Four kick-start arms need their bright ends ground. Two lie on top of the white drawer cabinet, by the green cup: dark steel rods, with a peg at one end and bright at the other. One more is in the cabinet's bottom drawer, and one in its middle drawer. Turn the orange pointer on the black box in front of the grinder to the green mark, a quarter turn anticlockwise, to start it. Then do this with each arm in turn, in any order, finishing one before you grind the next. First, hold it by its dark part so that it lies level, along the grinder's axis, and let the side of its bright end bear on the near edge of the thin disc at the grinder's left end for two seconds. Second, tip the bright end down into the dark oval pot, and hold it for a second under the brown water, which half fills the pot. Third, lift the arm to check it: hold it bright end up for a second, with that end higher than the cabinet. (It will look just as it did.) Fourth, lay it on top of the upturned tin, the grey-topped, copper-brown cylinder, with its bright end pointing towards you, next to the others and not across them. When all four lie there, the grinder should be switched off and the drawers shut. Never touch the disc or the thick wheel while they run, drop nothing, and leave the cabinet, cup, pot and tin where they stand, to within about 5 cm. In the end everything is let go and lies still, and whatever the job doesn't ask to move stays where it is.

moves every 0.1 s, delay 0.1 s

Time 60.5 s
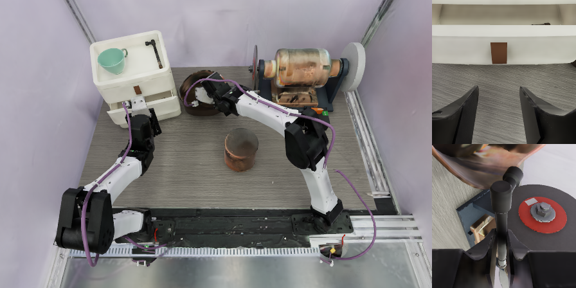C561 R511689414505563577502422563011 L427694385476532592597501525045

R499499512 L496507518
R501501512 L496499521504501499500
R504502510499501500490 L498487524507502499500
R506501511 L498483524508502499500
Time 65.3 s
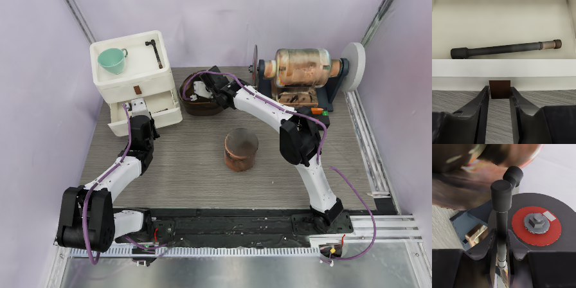C561 R509689420504564577504423564011 L427698382478540589597499524021

L503511479489499498490
L503509480489499498490
L503508481489499498490
L503506482490499498490
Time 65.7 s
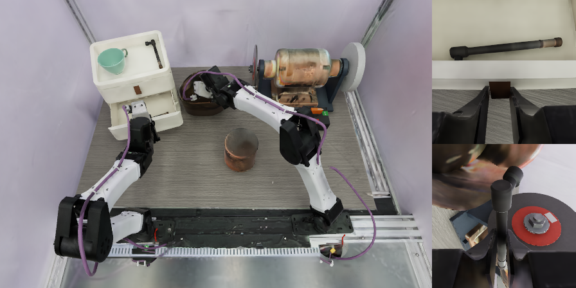C561 R509689420504564577504423564011 L428698378479544587597499524021

L504505483490499498490
L503504485491499498490
L502504488493499499490
L502504491494499499490
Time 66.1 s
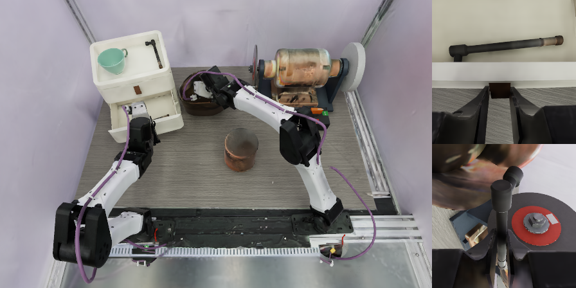C561 R509689420504564577504423564011 L429698376479547586597499524021

L501504492495499499490
L501504493495499499490
L501504493495499499490
R498501499 L501504493495499500490
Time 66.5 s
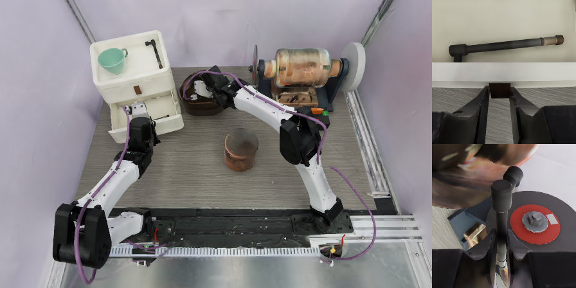C561 R510689420505563577503422563011 L429698375479549585597499524021

R498501499 L501503495496500500490
R498501499 L500503496
R498501499 L500503497
L500503498
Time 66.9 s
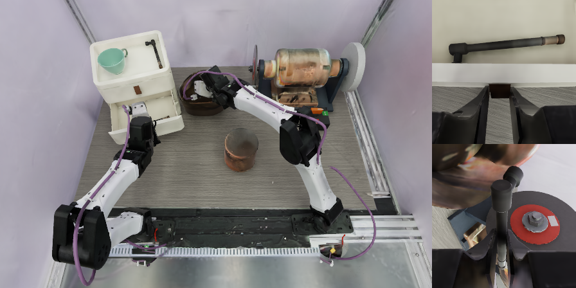C561 R510689420505563577503422563011 L429698374479551584597499525021

L500503498
R498501499 L500503499
L500503499
L500503499
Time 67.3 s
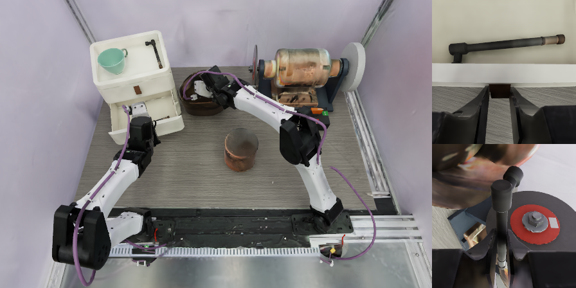C561 R510689420505563577503422563011 L429698374479551584597499525020

L499503499
L499503499
L499503499
L499503499
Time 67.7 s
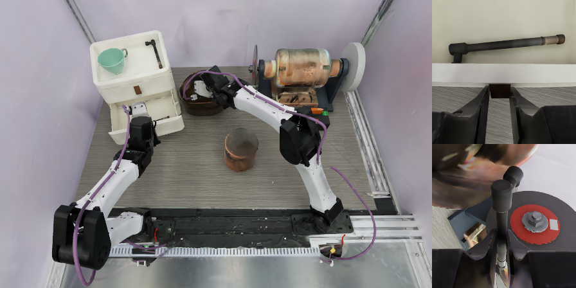C561 R510689420505563577503422563011 L429698374479551584597499525020

L499503499
L499503499
L499503499
L500502499
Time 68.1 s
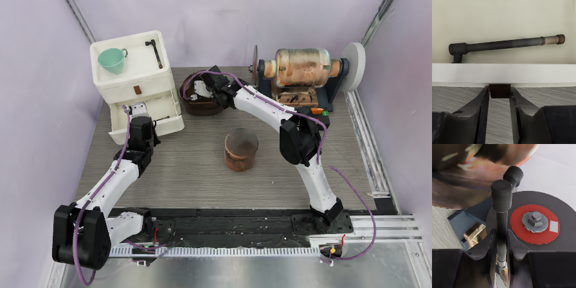C561 R510689420505563577503422563011 L429698374479551584597499525020

L500502499
L500502499
L500502499
L500502499
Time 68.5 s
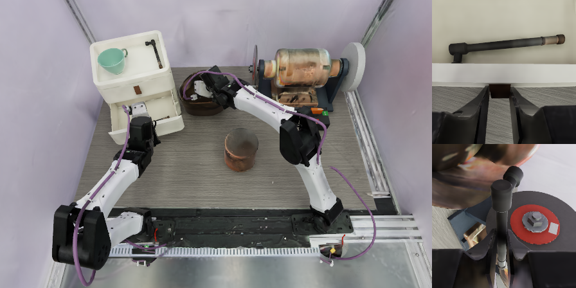C561 R510689420505563577503422563011 L429698374479551584597499525020

L500502499
L499502499
L500502499
L500502499
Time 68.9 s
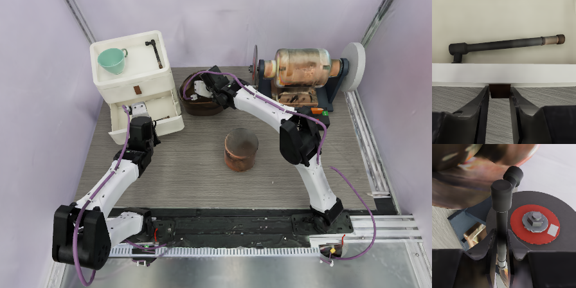C561 R510689420505563577503422563011 L429698374479551584597499525020

L500502499
L499502499
L499502499
L500502499
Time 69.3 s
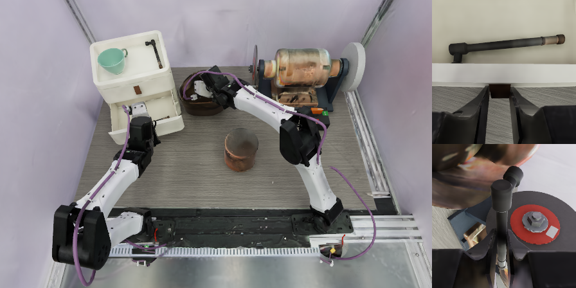C561 R510689420505563577503422563011 L429698374479551584597499525020

L500502499
L500502499
L500502499
L500502499
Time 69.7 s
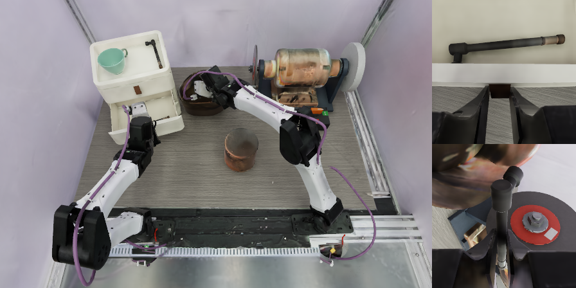C561 R510689420504563577504423563011 L429698374479551584597499525020

L500502499
L499502499
L499502499
L500502499
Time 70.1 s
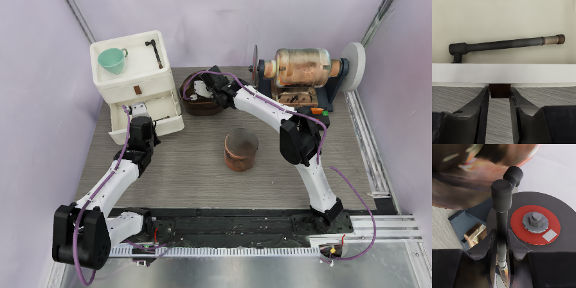C561 R510689420504563577504423563011 L429698374479551584597499525020

L500502499
L500502499
L499502499
L500502499
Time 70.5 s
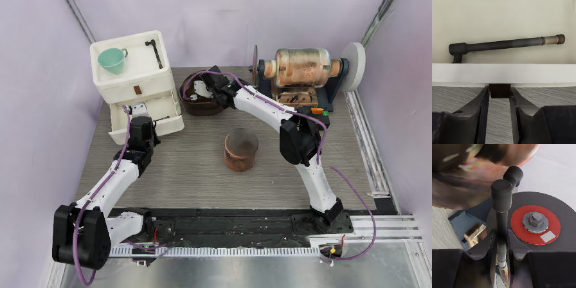C561 R510689420504563577504423563011 L429698374479551584597499525020

hold
hold
hold
hold
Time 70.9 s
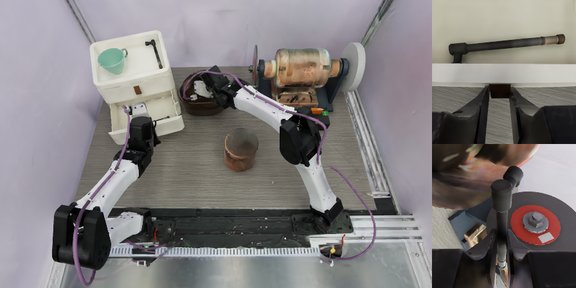C561 R510689420504563577504423563011 L429698374479551584597499525020

hold
hold
hold
hold
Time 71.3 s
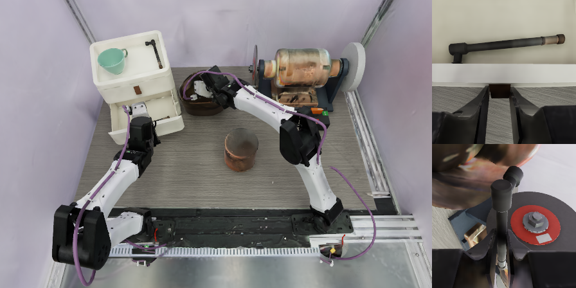C561 R510689420504563577504423563011 L429699374479551584597499525020

hold
hold
hold
hold
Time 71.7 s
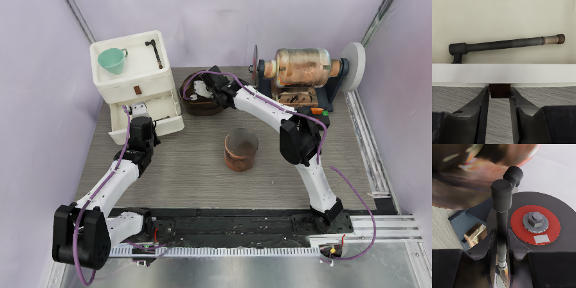C561 R510689420504563577504423563011 L429699374479551584597499525020

hold
hold
hold
hold
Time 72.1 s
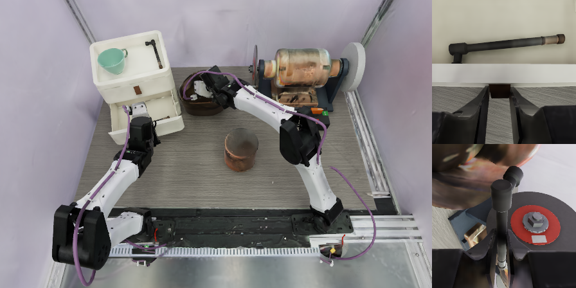C561 R510689420504563577504423563011 L429699374479551584597500525020

hold
hold
hold
hold
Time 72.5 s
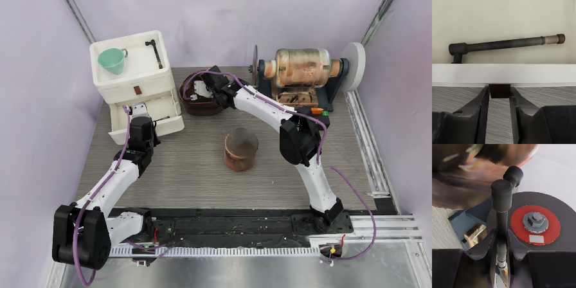C561 R510689420504563577504423563011 L429699374479551584597500525020

hold
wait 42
R501494489499500500490 L500500500500500500516
R502488478498501499490 L500500500500500500516
R501475472498500501490 L500500500500500500515
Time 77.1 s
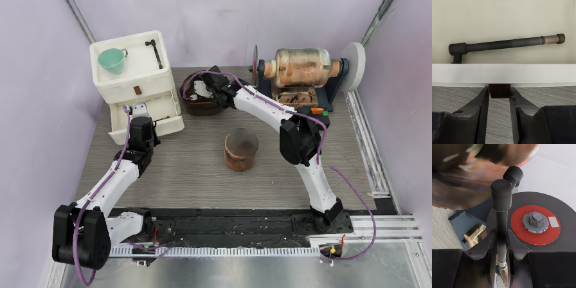C561 R510689420504564577504423564011 L429702371479556580597503523034

R501461468498500502490 L502487509507498497500
R501459471 L503475517512498496500
R498452477501501508490 L504471510511498496500
R494449483502501513490 L505468503508498496500
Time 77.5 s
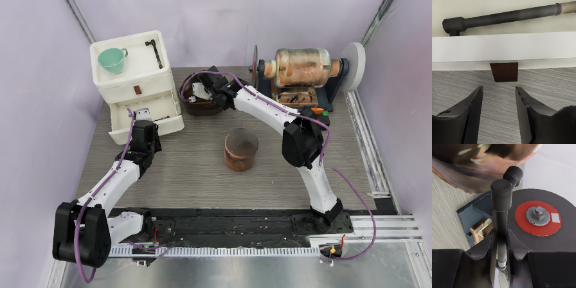C561 R508685413502566575504425566011 L429705369479559578597506523035

R490451488501501520490 L505457499504498495500
R488455488500500524490 L506450496499498495500
R486458487499499527490 L504445499496495493500
R486460488499499528490 L503448499493493492500
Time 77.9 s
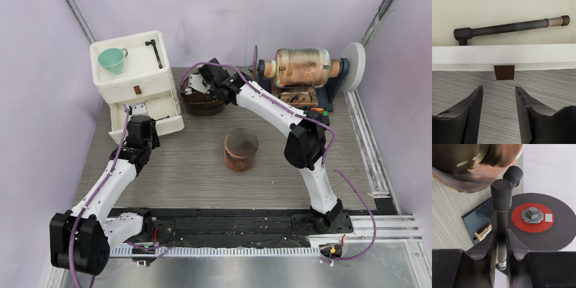C561 R504677411489567574517428568011 L430692369479559578597502524035

R490465491500499523490 L502465498493493493500
R488463492500499524490 L500479499492489491488
R487461494499499527490 L499487500492485489488
R484458494499498530490 L499490504494480487491
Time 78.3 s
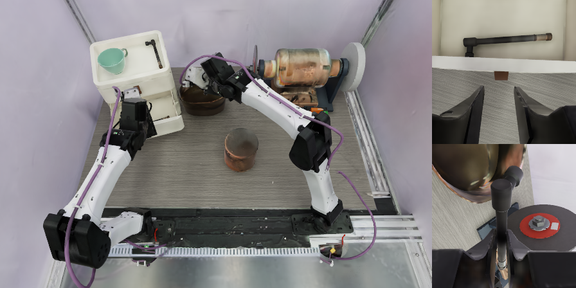C561 R499673408474566570529436571011 L431683370478566572595498531024

R482453493499497533490 L499490508498476487500
R478452498499496534490 L496495507500472487500
R475455502498495535490 L494497507500470488500
R473467513496494534490 L494495509502469488500
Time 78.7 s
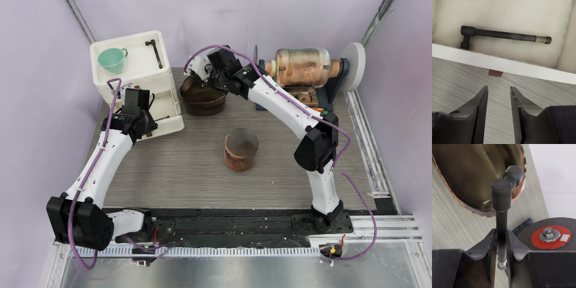C561 R494667407456561566542450575011 L432683372473573563586489550024

R472476522495493534490 L494494510502469488500
R471482530495493534490 L494494509502469489500
R468490537495492534490 L493494509502469489500
R469502537493491531490 L492494509502468489500
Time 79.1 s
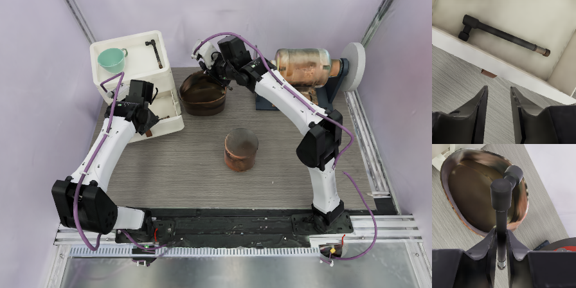C561 R490664414439551561552468579011 L433683374468578554569481570024

R471508535492489528490 L491495509502468490500
R476514528491490524490 L491495509501468490500
R479515523492491520490 L491496508501469491500
R483505514495493515490 L491495505501476494500
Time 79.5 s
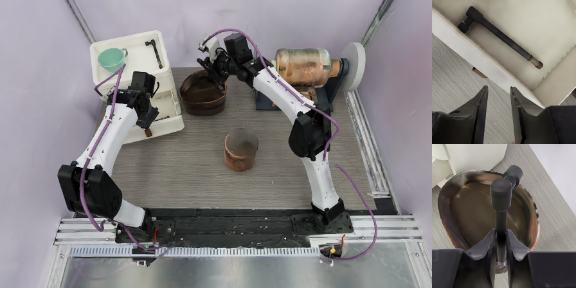C561 R486675424428547552553489584011 L432684378464583543546476585024

R484508509495494511490 L492496504501478494500
R485512506495495508490 L493496504501479494500
R486515505495496506490 L494495506501479494500
R489525506494497504490 L495497507501478493500
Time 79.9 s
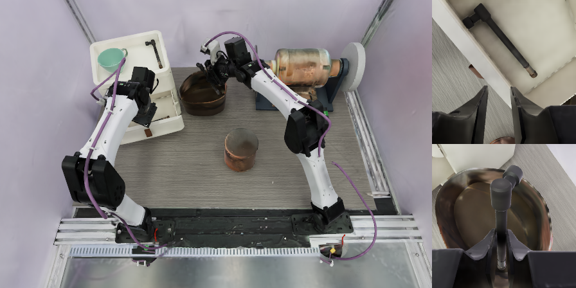C561 R484683426425548546552498586011 L431683379462585536528474592024

R491530506493497502490 L496498505500478492500
R492527505493497501490 L496498505500480492500
R492521505494497501490 L497498504500481492500
R493516503495497501490 L497498503500482493500
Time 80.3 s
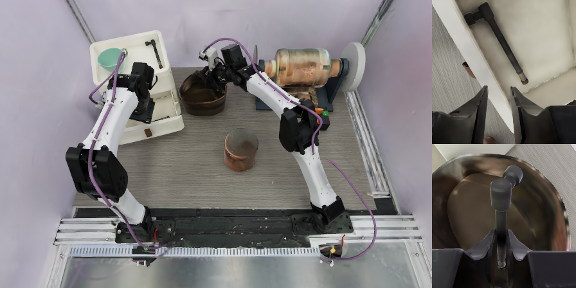C561 R483694428427553543551502586011 L431684381462588528510473596024

R494512502495497501490 L498498503500484494500
R495510501496497501490 L498498503500486495500
R495509500496497501490 L498498502500488496500
R496507498496497502490 L497498504499484494500
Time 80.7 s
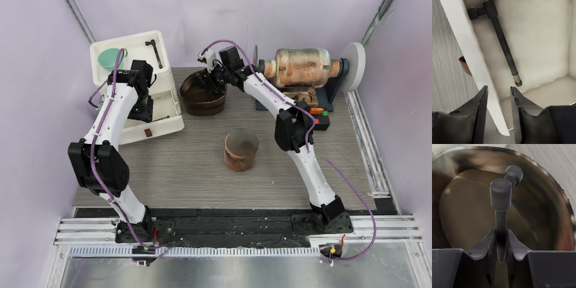C561 R482698429428555541552503586011 L431684382464590524497474596024

R496503498497497502490 L497498506499479491500
R496500498498498503490 L496498508499477491500
R496497498499498503490 L496500506498478491500
R496496498499497503490 L497499504498481492500
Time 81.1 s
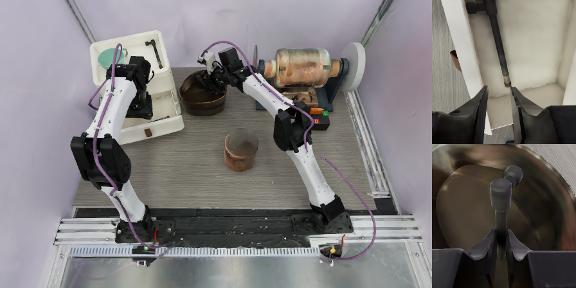C561 R482700429428556541552504586011 L430684386468593518479475594024

R496496498499497503490 L498499501499487495500
R496496498499498503490 L498498499499491497500
R497497499499498503490 L499498498499495499500
L499498498499496499500
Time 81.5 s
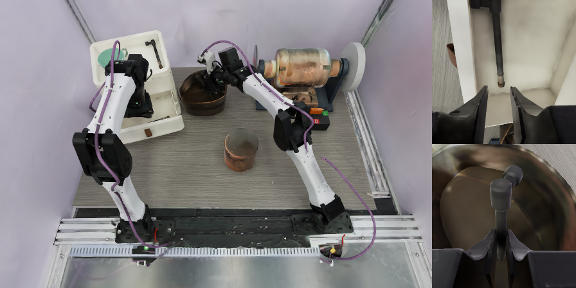C561 R481699428426555539550506586011 L430684386470594514469477592024

L498498499500497500500
R500500502 L498498500
R501500502 L498498500
L498498500
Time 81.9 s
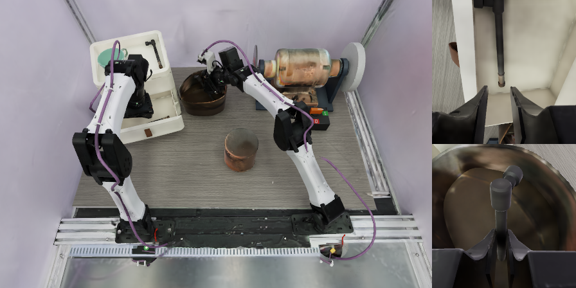C561 R481699428425555538549507587011 L430684386470595514467477592024

hold
hold
hold
hold
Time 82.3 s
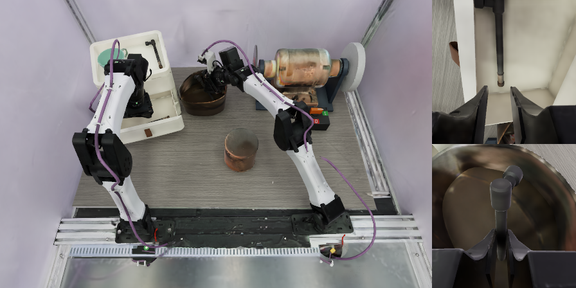C561 R481699428425555538549507587011 L430684386470595513466477591024

hold
hold
hold
hold
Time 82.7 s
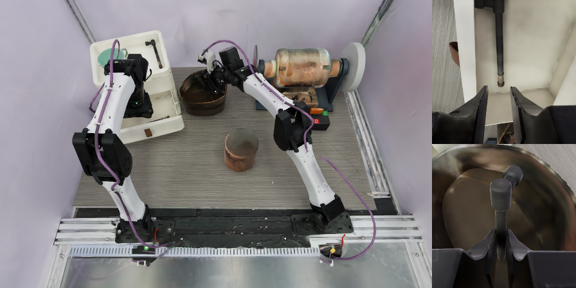C561 R481699428425554538549507587011 L430684386470595513466477591024

hold
hold
hold
hold
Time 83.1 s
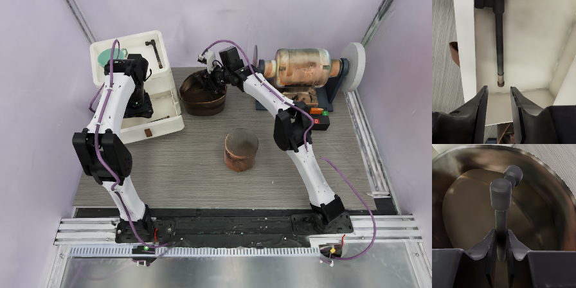C561 R481699428425554538549507587011 L430684386470595513466477591024

hold
hold
hold
hold
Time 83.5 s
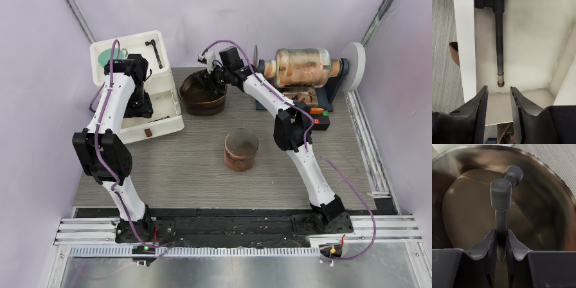C561 R481699428425554538549507587011 L430684386470595513466477591024

hold
hold
hold
hold
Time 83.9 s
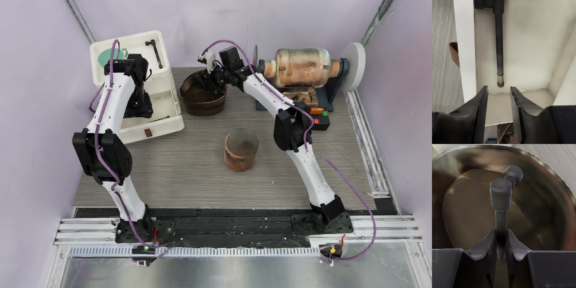C561 R481699428425554538549507587011 L430684386470594513466477591024

hold
hold
hold
hold
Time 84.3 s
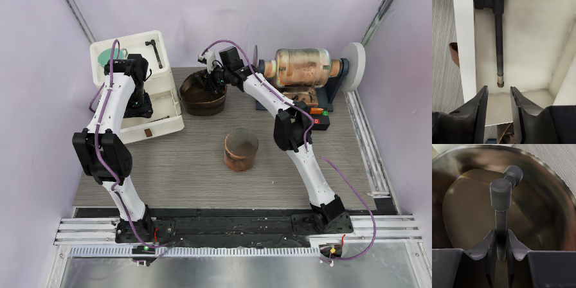C561 R481699428425554538549507587011 L430684386470594513466477591024

hold
hold
hold
hold
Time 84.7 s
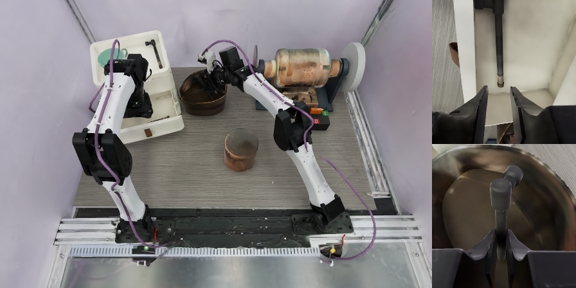C561 R481699428425554538549507587011 L430684386470594513466477591024

hold
hold
hold
hold
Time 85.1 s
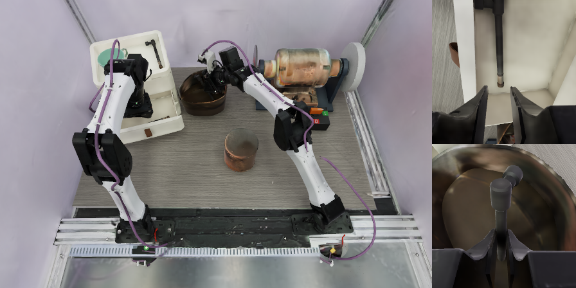C561 R481699428425554538549507587011 L430684386470594513466477591024

hold
hold
hold
hold
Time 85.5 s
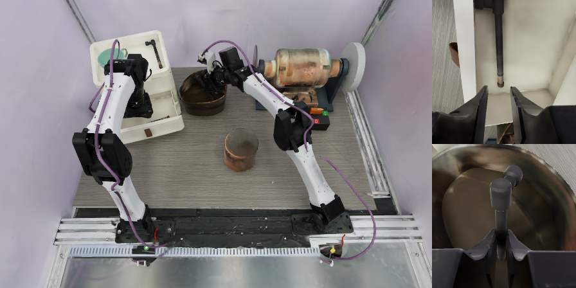C561 R481699428425554538549507587011 L430684386470594513466477591024

hold
hold
hold
hold
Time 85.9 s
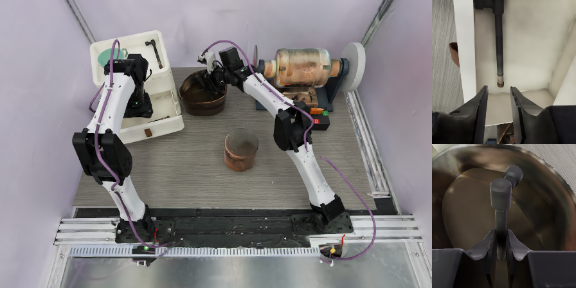C561 R481699428425554538549507587011 L430684386470594513466477591024

hold
hold
hold
hold
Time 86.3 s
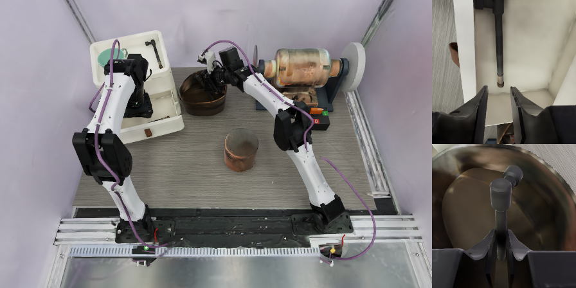C561 R481699428425554538549507587011 L430684386470594513466477591024

hold
hold
hold
hold
